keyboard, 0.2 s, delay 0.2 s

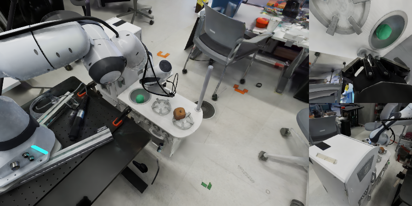R 6 837 817, -15 89 44, -97 -21 8, 13. Camera 900, 0 78 62, 100 0 0

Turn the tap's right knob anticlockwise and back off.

> a3 w1 k1 e7 j3
